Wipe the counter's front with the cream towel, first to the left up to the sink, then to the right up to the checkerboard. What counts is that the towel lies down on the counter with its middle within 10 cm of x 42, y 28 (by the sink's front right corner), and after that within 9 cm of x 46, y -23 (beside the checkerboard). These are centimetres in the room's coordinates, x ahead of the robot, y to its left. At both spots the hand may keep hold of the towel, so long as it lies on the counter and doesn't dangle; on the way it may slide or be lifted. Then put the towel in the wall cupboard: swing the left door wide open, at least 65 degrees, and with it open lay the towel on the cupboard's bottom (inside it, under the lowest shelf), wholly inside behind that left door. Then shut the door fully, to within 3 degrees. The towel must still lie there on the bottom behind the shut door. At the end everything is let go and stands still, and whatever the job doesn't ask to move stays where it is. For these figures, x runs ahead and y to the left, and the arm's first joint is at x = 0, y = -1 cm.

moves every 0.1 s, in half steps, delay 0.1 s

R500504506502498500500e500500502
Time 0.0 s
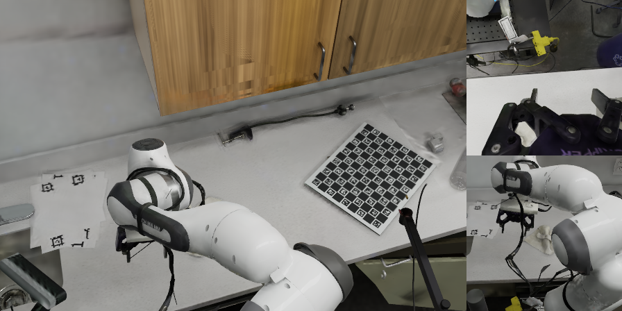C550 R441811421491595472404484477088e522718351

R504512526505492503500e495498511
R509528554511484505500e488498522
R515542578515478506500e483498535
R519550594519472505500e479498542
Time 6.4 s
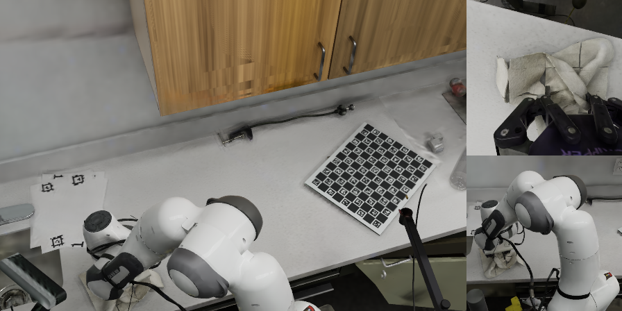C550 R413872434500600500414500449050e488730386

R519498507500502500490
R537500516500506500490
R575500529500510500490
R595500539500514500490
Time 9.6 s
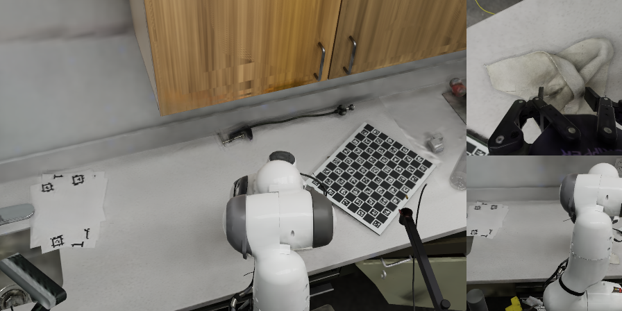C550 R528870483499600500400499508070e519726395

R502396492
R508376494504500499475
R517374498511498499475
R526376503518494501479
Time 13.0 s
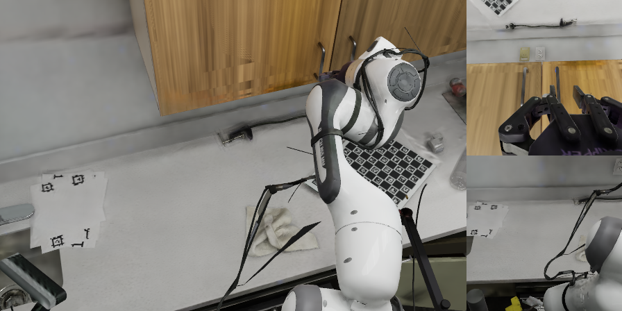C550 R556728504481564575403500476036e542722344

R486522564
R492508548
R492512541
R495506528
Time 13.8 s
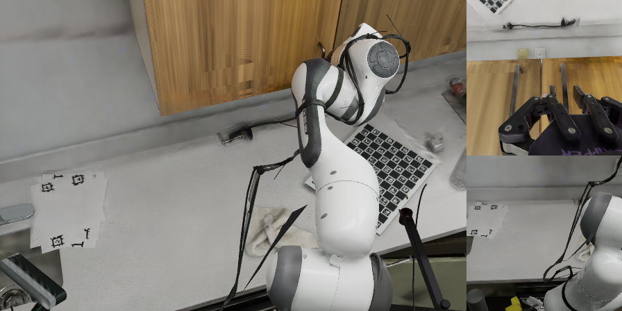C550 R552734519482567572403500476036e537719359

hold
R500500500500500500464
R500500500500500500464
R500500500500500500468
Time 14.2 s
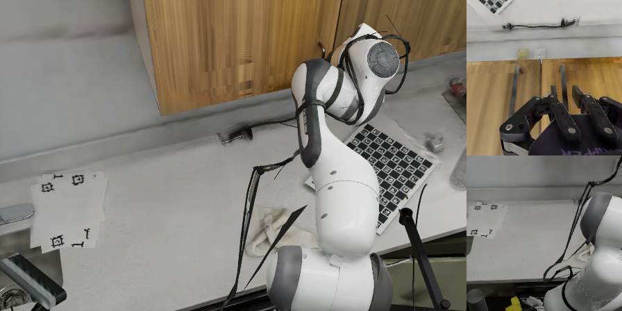C550 R552734519482567572403500475027e537719359

R500500502500500500479
R500502502500500500489
R501502502500500498491
R505502489500500498491
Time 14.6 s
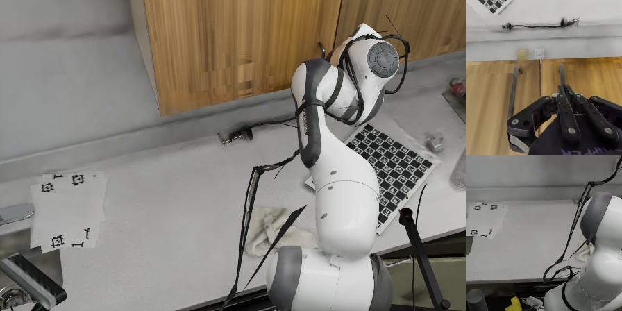C550 R552734519481567572403500475009e538719358

R508502475500500500491
R511502449
R513502433
R512502419499498498491
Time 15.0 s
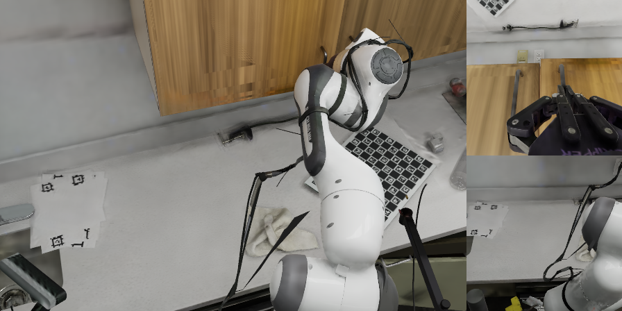C550 R553734513481566572403499475009e539720353

R511502410
R505502400
R502502395500498500491
R496502396
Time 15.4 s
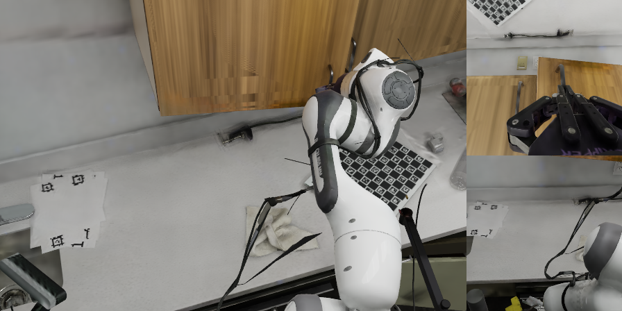C550 R554734495480567572404500473009e542724336

R491502399500498500491
R484502399499498498491
R479502398
R472502398498498500492
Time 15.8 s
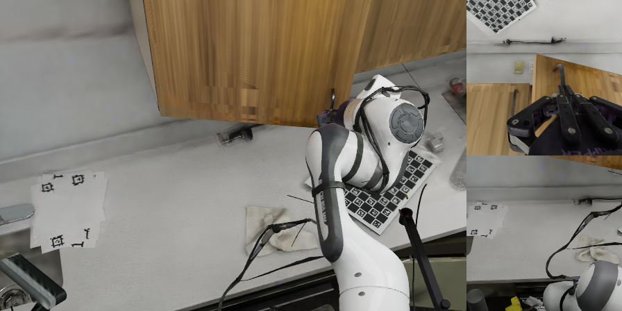C550 R552734474479567571404500471008e542733317

R469502401
R463502404500496500491
R458502407
R453502410
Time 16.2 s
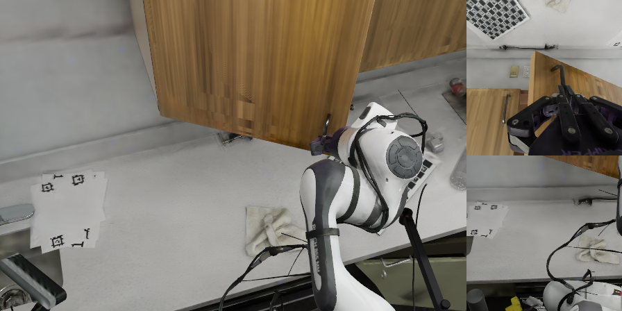C550 R546734454477567571405500470009e539744302

R450502413500498500491
R453502426
R456502437
R464502456498498500491
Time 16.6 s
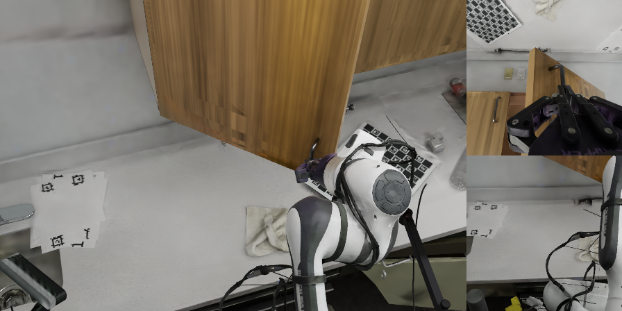C550 R537734437477566571405500468009e535756292

R470502463
R477502476500498502514
R482502483500498502511
R490502491500498500511
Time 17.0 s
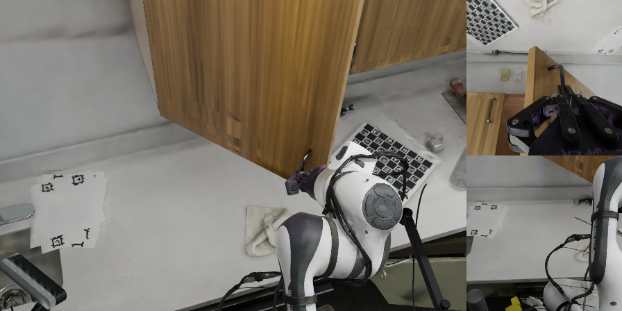C550 R532734431476567570405500467014e533761288

R497500497
hold
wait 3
R505500481
R511500464
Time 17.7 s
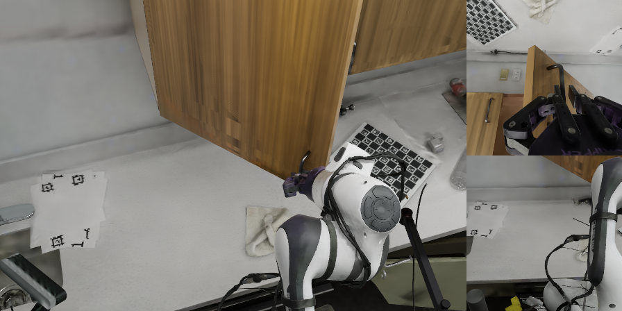C550 R531734430475567570406500467020e533762288

R525500444
R532502438500498502500
R542500463495490503500
R551496488493482504500
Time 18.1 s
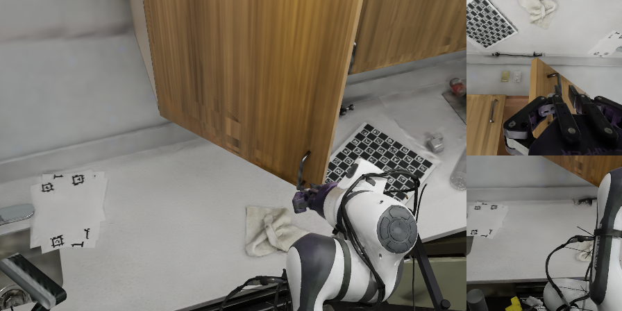C550 R536734420474567570406500465020e534767286

R572490516488472507500
R590484521485464509500
R590482527481456512500
R576482534479452511500
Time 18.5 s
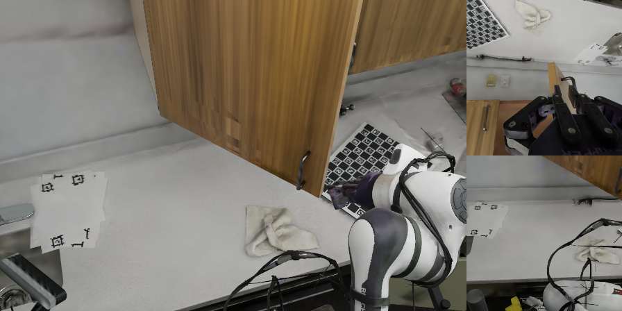C550 R551732422456570556416491446020e548757295

R541482550478452513500
R521480555478452513500
R488482563476454513500
R472482569474456512500
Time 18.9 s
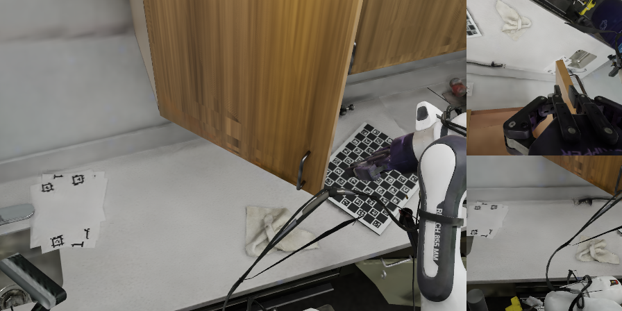C550 R557730432435572525441474424020e566743321

R461486564479462511500
R466488553483468510500
R464492522490482508500
R456494501495490505500
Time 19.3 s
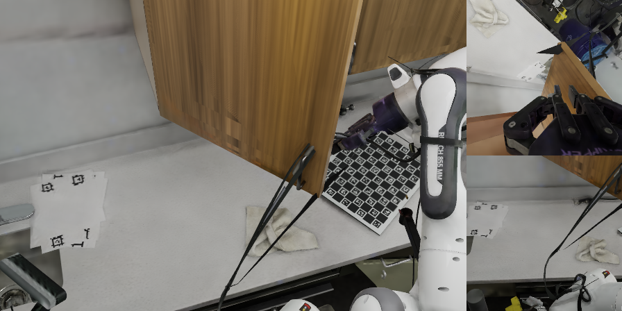C550 R549728445428569496465459416020e571735348

R448498485
R445502482502502500500
R455506480
R467506475502502500500
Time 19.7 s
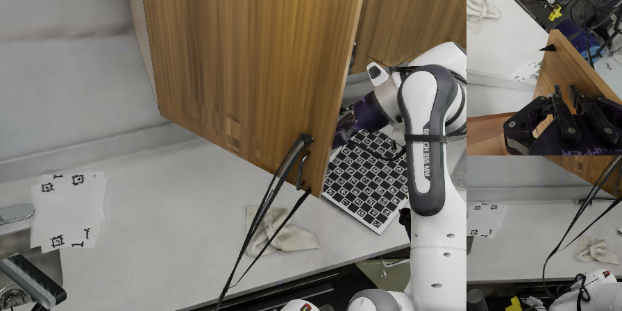C550 R538728443428569494467458415020e570734346

R467510459506500501500
R460516445508500500500
R442524421513502497500
R430528412513502497500
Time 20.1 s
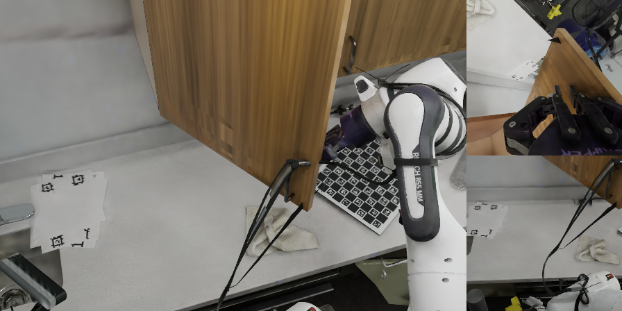C550 R531730434428569497468462413020e569738334

R420530418513502497500
R422530426513502497500
R423524439511502497500
R424522441511502497500
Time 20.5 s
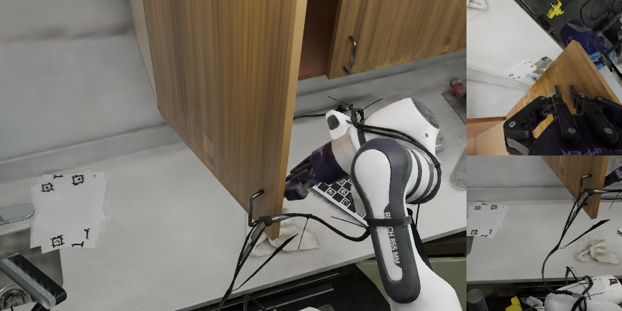C550 R515735417430572504466472410020e566747314

R429520453509502498500
R432520458509502498500
R435518463509500498500
R438516468509502498500
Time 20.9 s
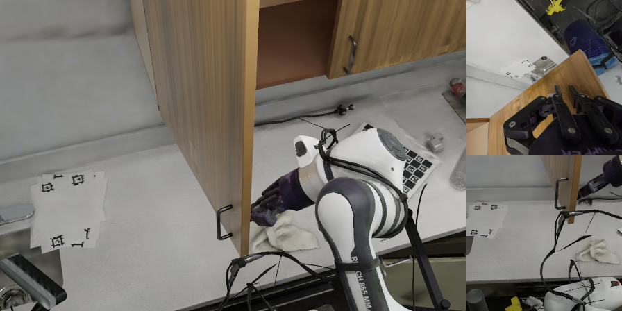C550 R501739407432573509465479409020e562755304

R443516473
R448514478504502499500
R455512482504500499500
R461510484504500499500
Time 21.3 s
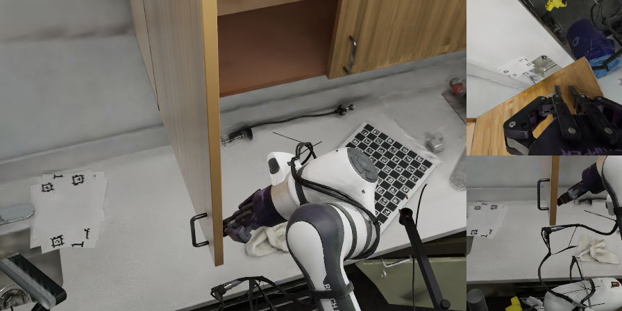C550 R489742401434574512465484408020e560760299

R468508488504500499500
R471506491
R477504492502502499500
R481506493
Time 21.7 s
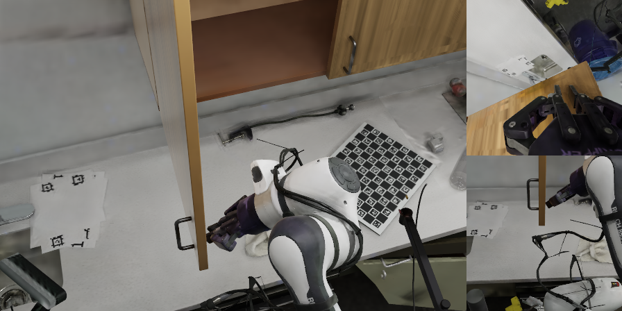C550 R483743399435575514465487407020e559762297

R490504498
R496502499
hold
hold
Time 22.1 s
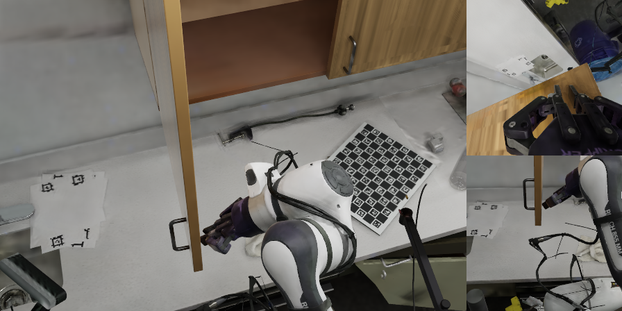C550 R481744398435575515464487407020e558762296

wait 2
R507512512500504498500
R514522524499508496500
R527548546496516491500
R536562561493522488500
R545576575492528483500
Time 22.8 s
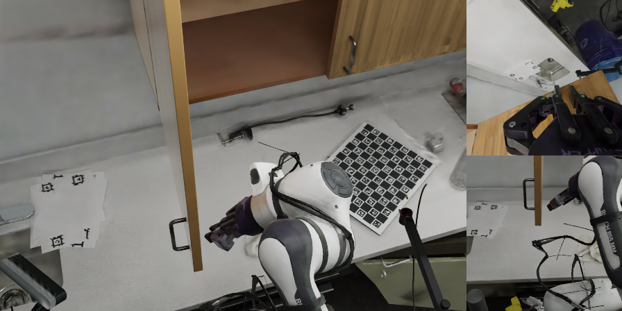C550 R485750404440578518456487411020e555761295

R548578578492530483500
R550580581492530482500
R548580580492528483500
R548578580490528483500
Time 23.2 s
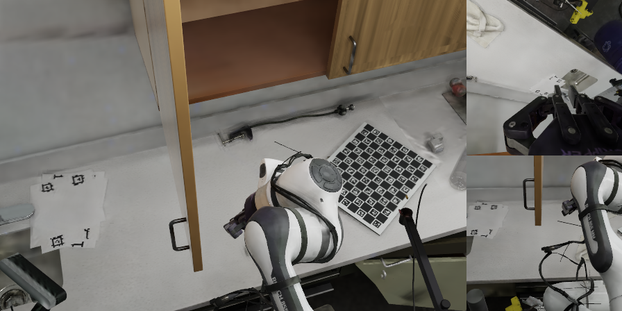C550 R495767421454585525436487424020e546756295

R548578580490530483500
R546580578492530482500
R544584577492530483500
R543588575491530485540
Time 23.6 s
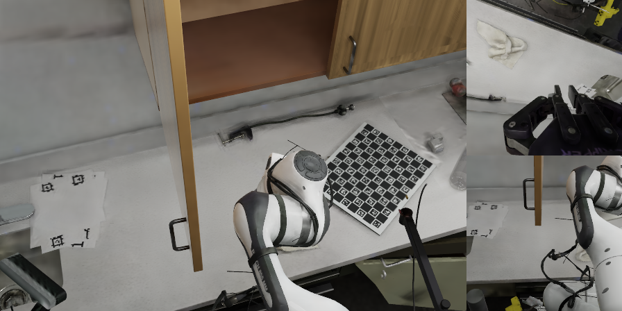C550 R505784437470592527419491441020e536744302

R542588577491528487540
R540590576491528487540
R539590574492530490540
R536592571492530490540
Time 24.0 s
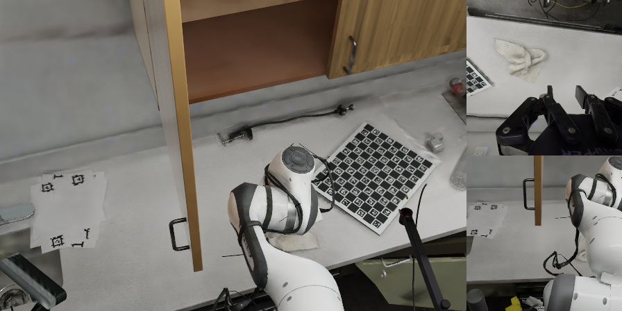C550 R514804452484595525408494461048e528731316

R534596569492528492535
R532598568492528492525
R534598569491530494515
R527590563493528494505
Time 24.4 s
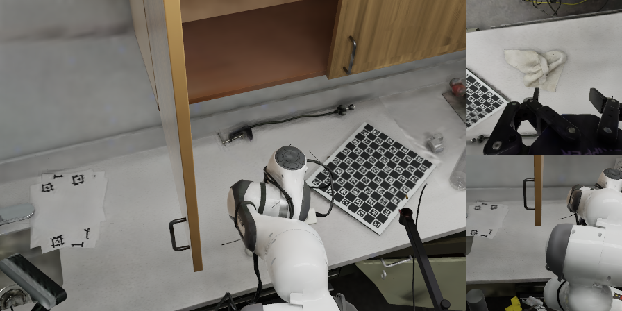C550 R522825466494597521401497484085e523721340

R526582560493524494500
R518556542495518495500
R511538530497512497500
R503514513
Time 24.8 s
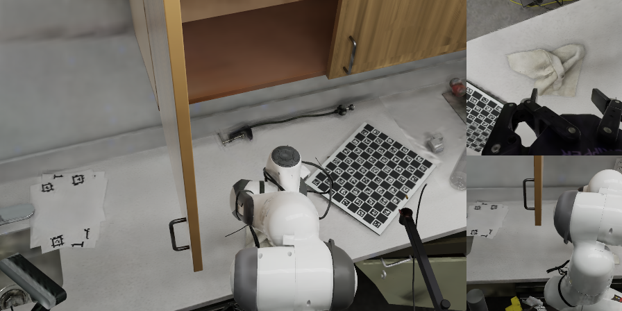C550 R527840476500598517400499500088e522718361

R501504504
hold
hold
hold
hold
